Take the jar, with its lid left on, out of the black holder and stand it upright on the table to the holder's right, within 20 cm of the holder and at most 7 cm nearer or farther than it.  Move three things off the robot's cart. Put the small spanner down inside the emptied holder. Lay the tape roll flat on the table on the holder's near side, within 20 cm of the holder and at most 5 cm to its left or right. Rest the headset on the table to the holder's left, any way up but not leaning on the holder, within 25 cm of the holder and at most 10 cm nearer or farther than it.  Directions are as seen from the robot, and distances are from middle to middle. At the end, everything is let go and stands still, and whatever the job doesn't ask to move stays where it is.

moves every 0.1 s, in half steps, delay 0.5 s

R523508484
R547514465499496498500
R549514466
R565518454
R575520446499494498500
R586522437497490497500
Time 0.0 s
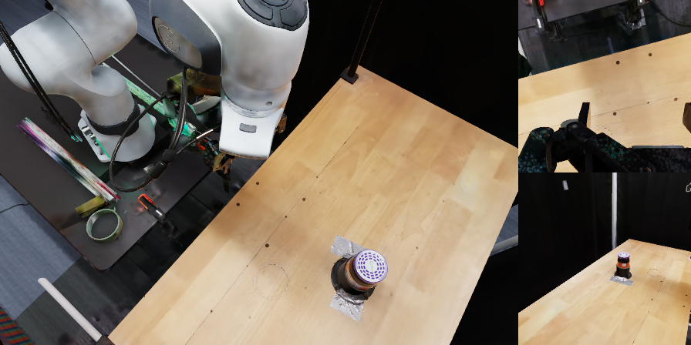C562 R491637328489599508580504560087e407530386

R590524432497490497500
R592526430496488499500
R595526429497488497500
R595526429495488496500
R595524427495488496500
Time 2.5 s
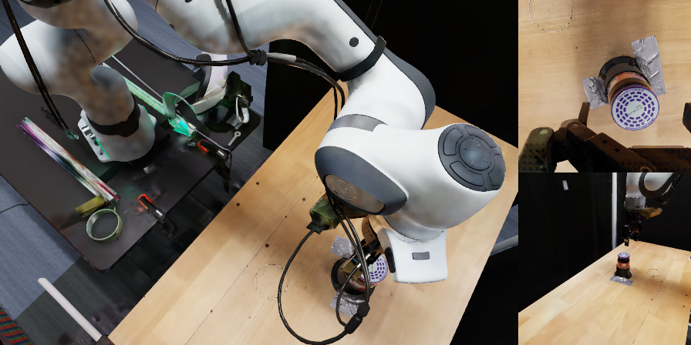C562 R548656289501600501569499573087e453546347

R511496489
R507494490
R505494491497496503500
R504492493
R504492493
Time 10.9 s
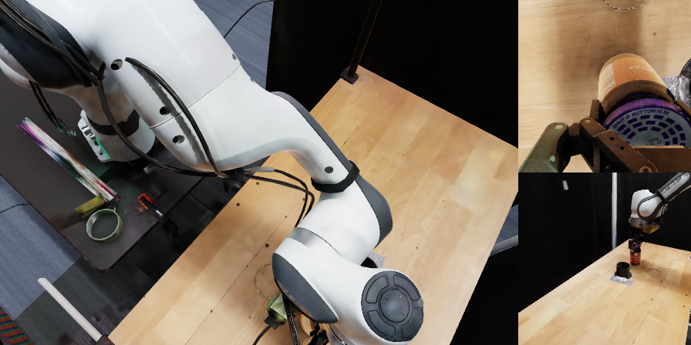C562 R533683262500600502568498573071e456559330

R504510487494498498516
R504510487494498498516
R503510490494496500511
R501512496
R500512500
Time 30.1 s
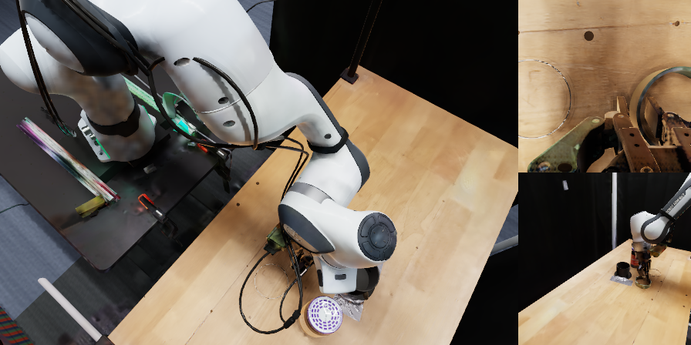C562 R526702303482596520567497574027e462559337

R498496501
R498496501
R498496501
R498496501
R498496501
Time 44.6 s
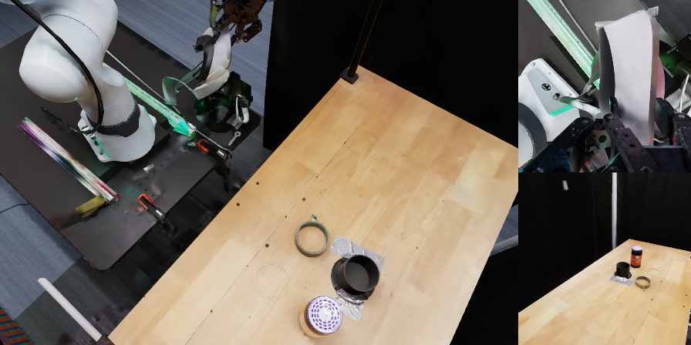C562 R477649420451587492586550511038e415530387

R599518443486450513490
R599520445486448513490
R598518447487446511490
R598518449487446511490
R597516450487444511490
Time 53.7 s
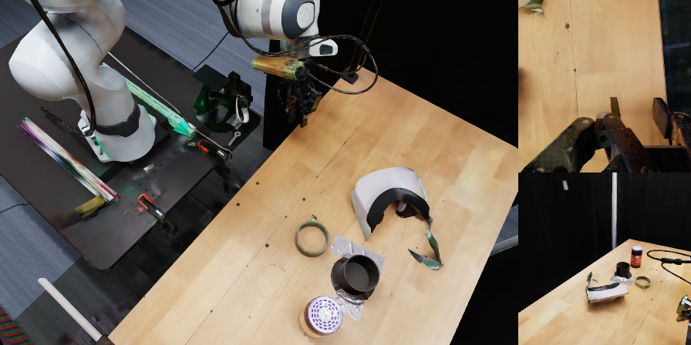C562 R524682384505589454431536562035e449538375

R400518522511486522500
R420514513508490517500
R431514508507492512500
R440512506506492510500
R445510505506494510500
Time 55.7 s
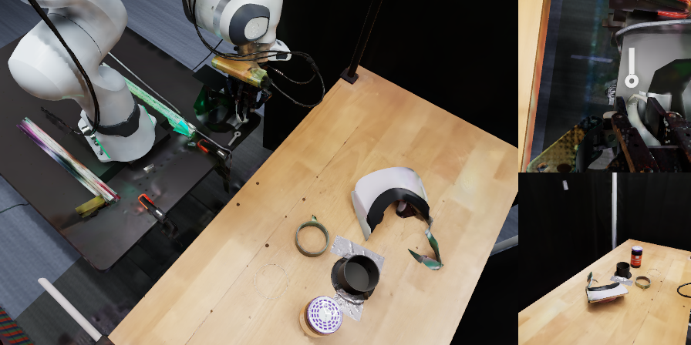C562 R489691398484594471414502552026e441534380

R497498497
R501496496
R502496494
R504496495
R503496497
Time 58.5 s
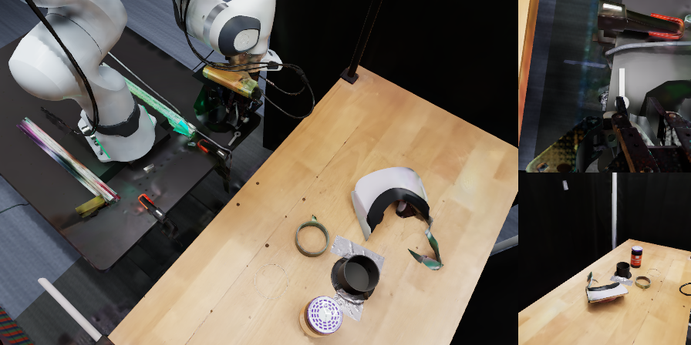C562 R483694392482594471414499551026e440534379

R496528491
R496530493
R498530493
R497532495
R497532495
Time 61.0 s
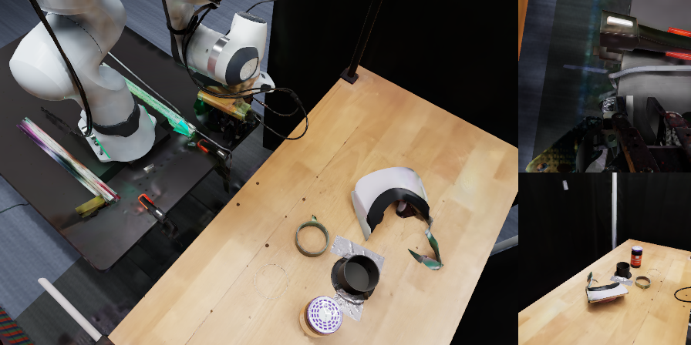C562 R479707386482594471414499551026e454540372

R500500500
R500500500500500500500
hold
hold
R500500500500500500474
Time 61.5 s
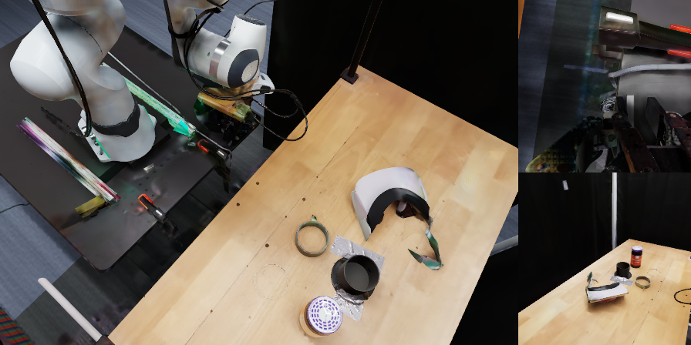C562 R479708386482594470414500551026e455541372

R500500500500500500474
R500500500500500500476
R501502498500502500486
R501502498500500500492
R501502498500500500492
R500502500500500500492
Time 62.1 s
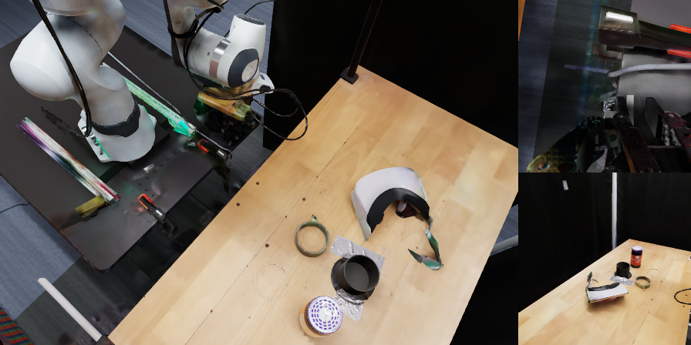C562 R479708386483594470414500550018e455541372

hold
hold
hold
hold
R499486498
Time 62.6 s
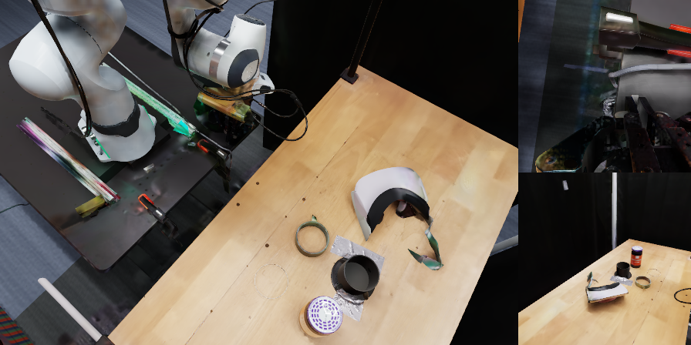C562 R479708386483594471414500551007e454541371

R497468497
R496440493
R497414489
R497402482
R496400476493496496493
R494424476491496495492
R496448478493496496492
R494470484495498496492
R494484492
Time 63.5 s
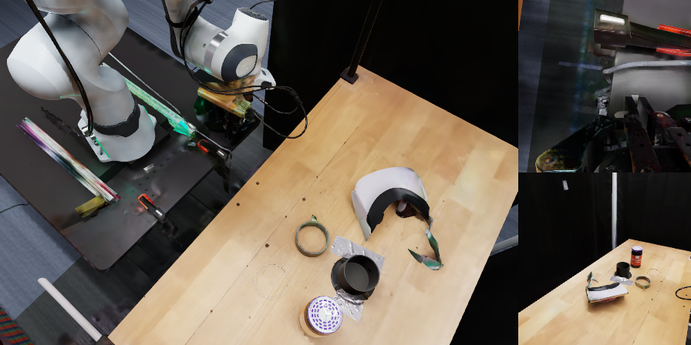C562 R478702387480595474415497552007e449538373

R496490499
R499492502
R501492502
R500492500
R501494498
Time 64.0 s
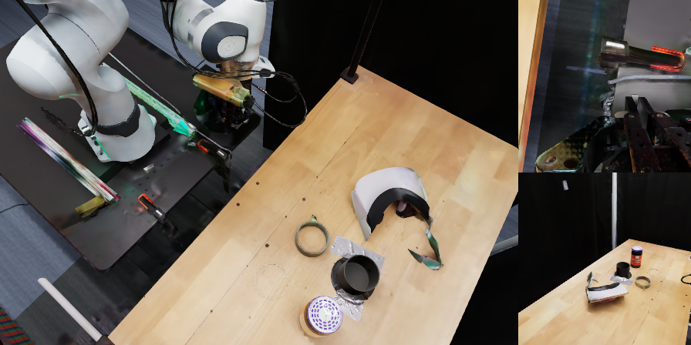C562 R478692384483594470414500550007e432531382

R499496498
hold
hold
hold
hold
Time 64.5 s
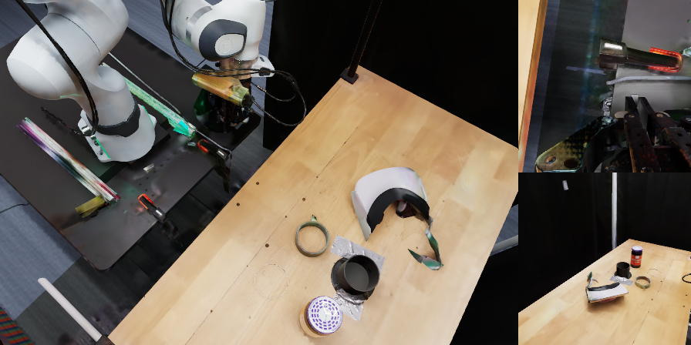C562 R478691385483594471414500551007e431531383

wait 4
R511500489500504500493
R521500477501508498493
R540496453501518496493
R557492437502524494493
R567492425502528492493
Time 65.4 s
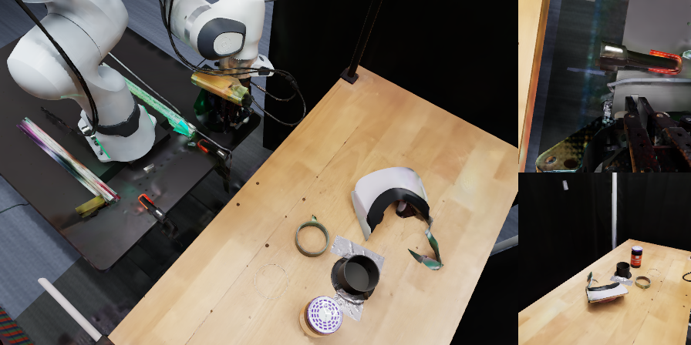C562 R478691384483594470414500551007e430531383

R570492420500530492493
R570496420500530492493
R570498422500534492493
R570500422501536490493
R570502422501540490493
R572504423501544490493
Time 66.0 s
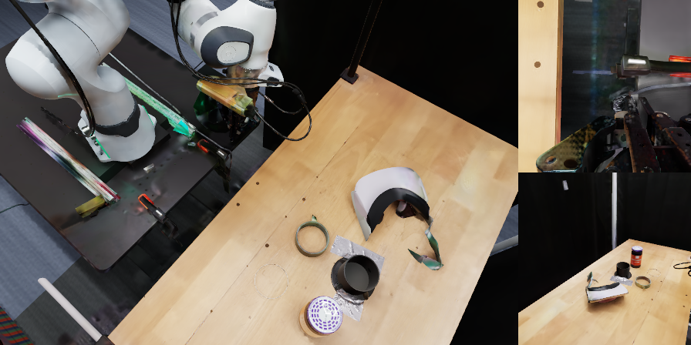C562 R485689374482595474423503563007e431531380

R572504423501546490493
R572506423501548490493
R572506423503548490493
R571506424503550490493
R571506424503552488493
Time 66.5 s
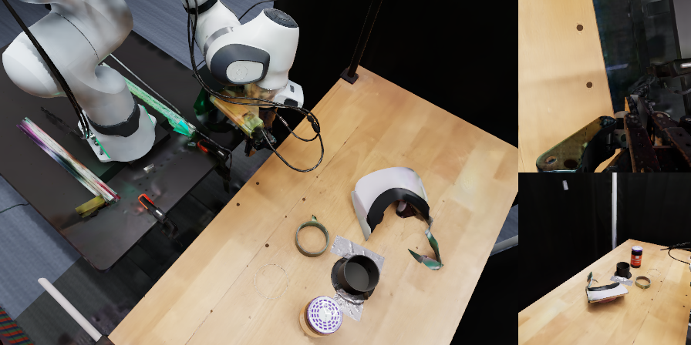C562 R495686361484596478436507577007e433532375

R571506424503554488493
R571506424505554489493
R571508424505554489493
R572508423505554489493
R570508422503554490493
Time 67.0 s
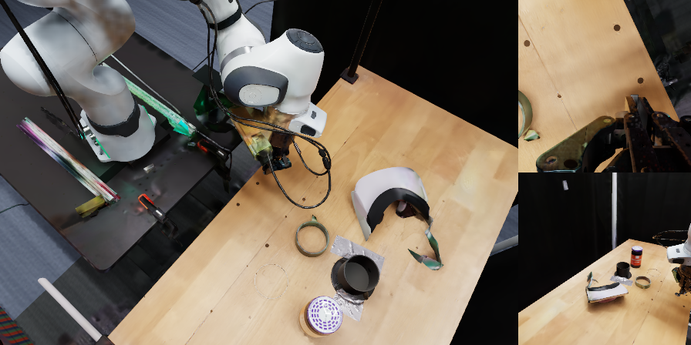C562 R506684347486598483460510591007e438533368

R570508420505554491493
R572508421505554491493
R572508421505554489493
R573508419505552489493
R571510418505552491493
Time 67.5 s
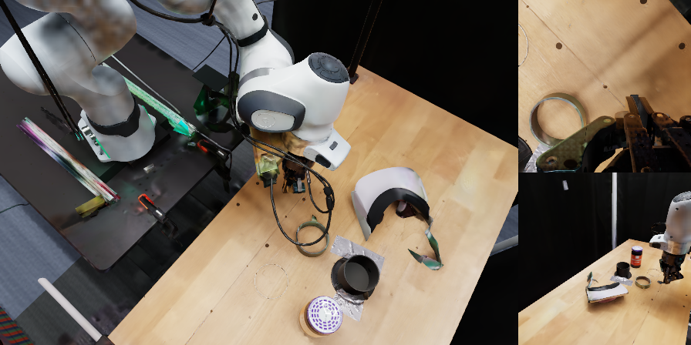C562 R517682333491599488490511599007e442536362

R571510416505550491493
R571510416505548491493
R571510416505548491493
R570510414504546493493
R570510414504546493493
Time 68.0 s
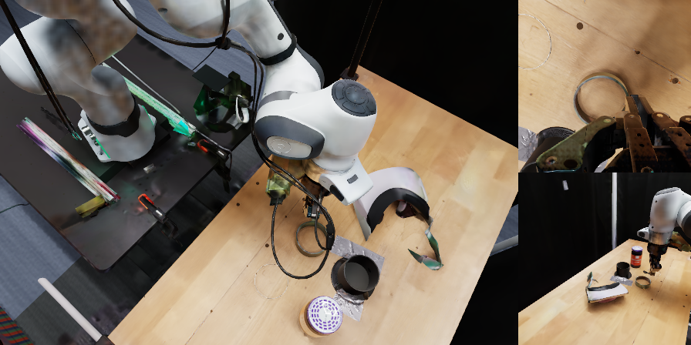C562 R529680319496600492520509598007e447540355

R571512412504542493493
R571512412504542493493
R568530415504538493493
R565546418504536495493
R549572437505526497493
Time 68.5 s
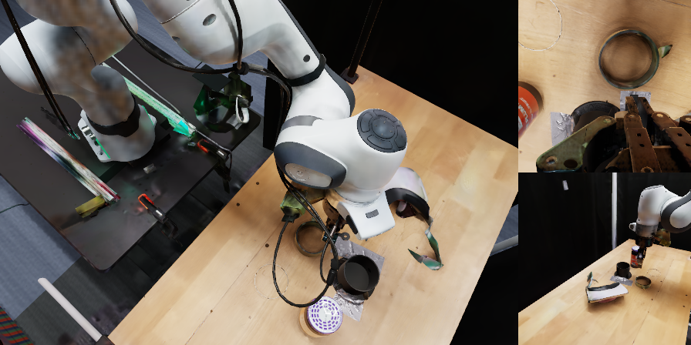C562 R541678304502600494547505588007e452545348

R533586455504518499493
R523584471504512501493
R518574480502510501493
R516562482499508498493
R513552483499508498493
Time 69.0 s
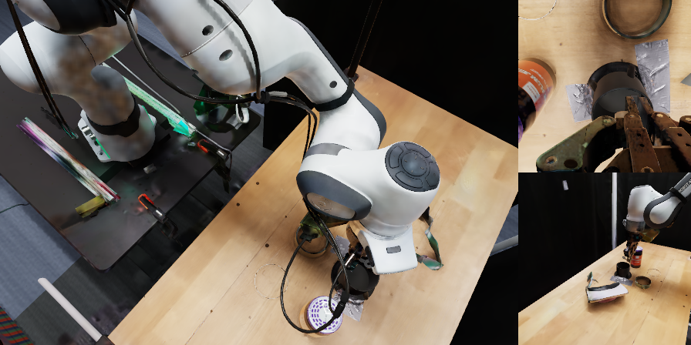C562 R551678292506600494562501578007e457551343

R511546482497508497493
R511542484496508499493
R509540484496508499493
R511534484496506499493
R509534482497506497493
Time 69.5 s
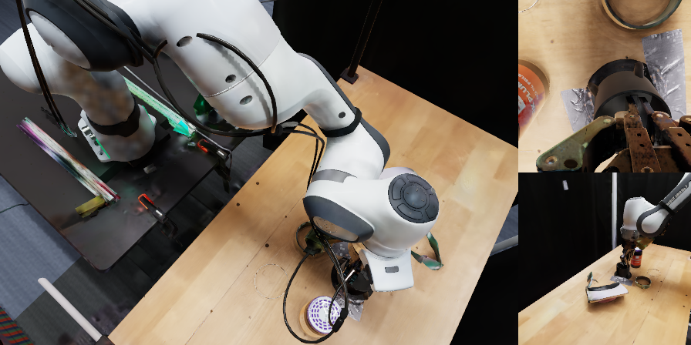C562 R552689290504600497565500576007e462558338

R509536482497506497493
R507536481497506497493
R507532481496506499493
R507526481496506499493
R507522481496506499514
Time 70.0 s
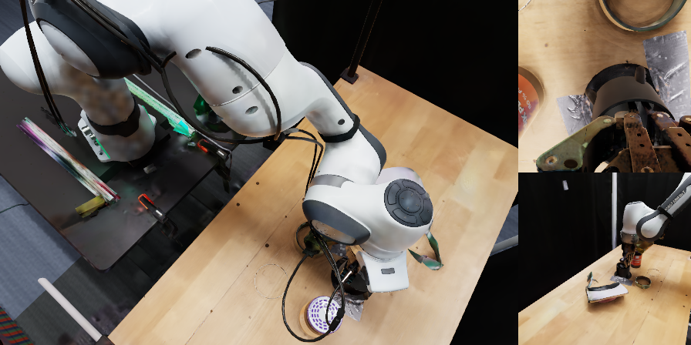C562 R553693290504600497565500576007e464561338

R509520482496506499511
R507520483496506499510
R506520485
R503516488
R502510492
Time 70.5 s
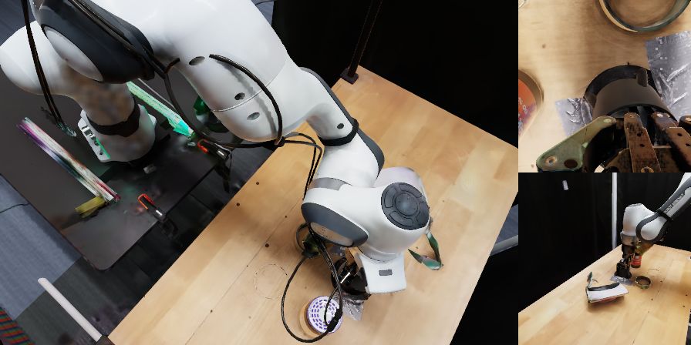C562 R553695290505600497565499576007e465562337

R501502496
hold
hold
R496500501
R496500501
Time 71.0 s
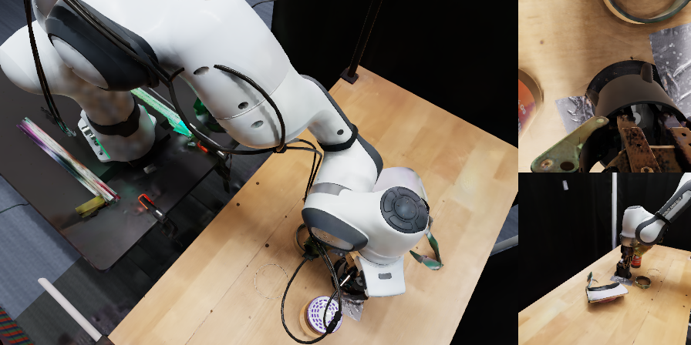C562 R554697288505600495567500574017e465564336

R496500501
R496500501
R496500501
R496500501
R496500501
R496500501
R496500501
R496500501
R496500501
R496500501
R496500501
R496500501
R496484501
R496468501
R493440502
R492414506
R486394519500498500524
R478386533502498499524
R468388547502498499540
R460394555504498499537
R457404556504498499540
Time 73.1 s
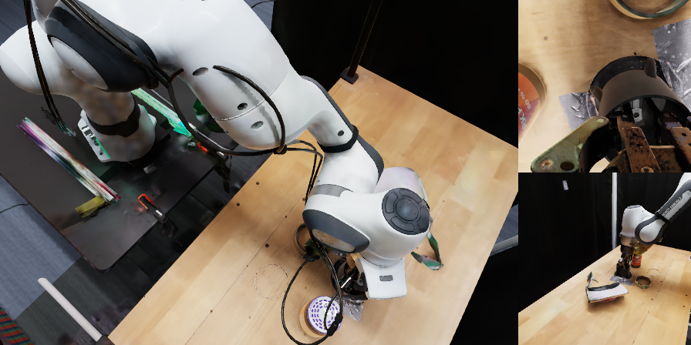C562 R553695287505600495568501573017e465563336

R459412557505498497538
R470430548505500497532
R478448542505500497524
R487466532507498498515
R494478527507498498506
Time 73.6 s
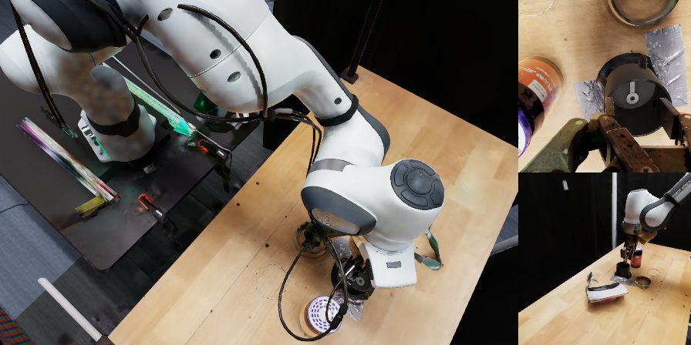C562 R549678289504600493567503574055e458552342

R500482523507498498500
R502484521505498495500
R504482522505498495500
R504482522505498495500
R503482518
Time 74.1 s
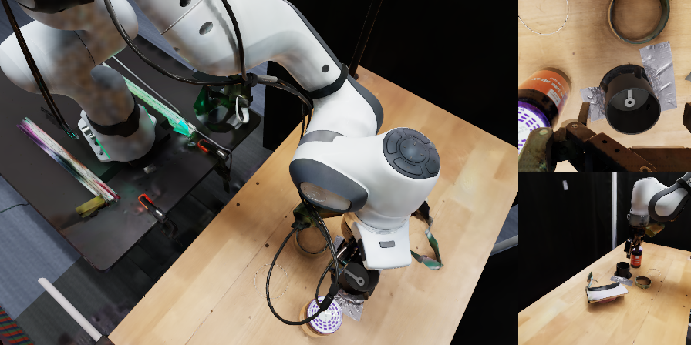C562 R545671293504600492568503574087e452546346

R501486511
R498492506
hold
hold
R501504498
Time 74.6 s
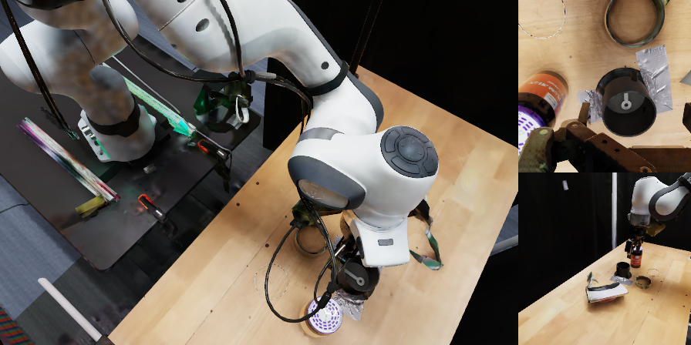C562 R545670294505600494567501574087e452545347

R502504499
R504502499
R504502499
R504502499
R502502499
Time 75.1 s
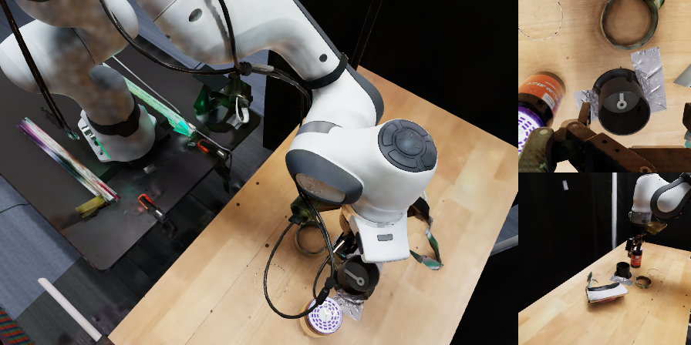C562 R545668296506600495567500574087e451544348

R502502499
R503502497
R503502497
R502502499
R503502497
R503502497
R502502499
R503502497
R503502497
R505502497
R505500497
R502500499
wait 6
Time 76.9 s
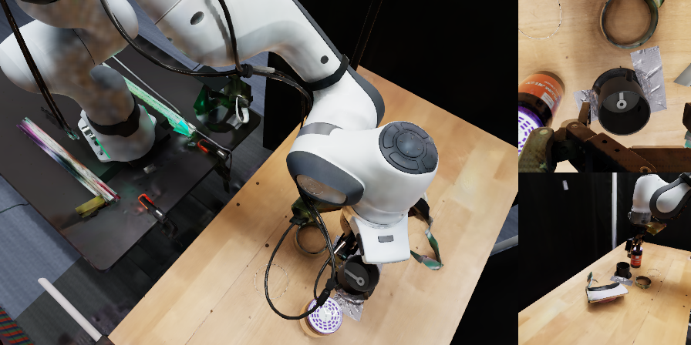C562 R545668295506600495567500574087e451545348

done
